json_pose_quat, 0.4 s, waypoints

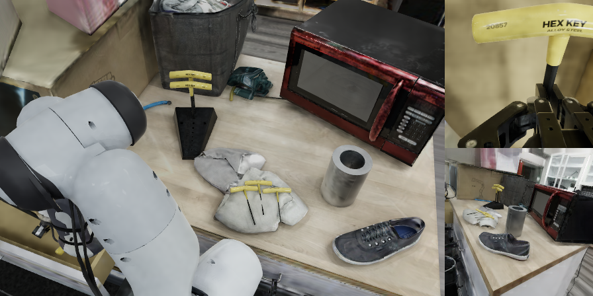R 163 549 -64, 5 45 -89, -100 8 -1, 11. Camera -151 -93 854, 62 22 -76, 33 -94 -1
{"arm": {"position": [0.163, 0.549, -0.064], "rotation": [0.176, -0.660, 0.714, 0.153], "gripper": 0.011}}

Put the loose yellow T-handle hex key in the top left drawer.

{"arm": {"position": [0.166, 0.682, -0.115], "rotation": [0.220, -0.658, 0.687, 0.214], "gripper": 0.000}}
